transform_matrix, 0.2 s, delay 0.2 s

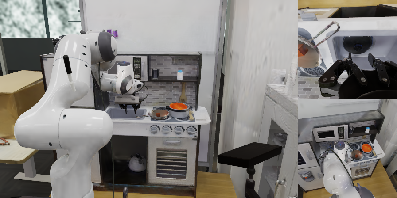R 774 -69 24, 38 -2 -93, 6 100 0, 51. Camera -571 -264 537, 95 6 -30, 6 -100 0
matrix: -0.925 0.058 0.376 0.774 0.054 0.998 -0.021 -0.069 -0.377 0.001 -0.926 0.024; gripper: 0.051

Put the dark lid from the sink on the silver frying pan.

matrix: -0.910 0.085 0.405 0.788 0.077 0.996 -0.036 -0.065 -0.407 -0.001 -0.913 -0.026; gripper: 0.050
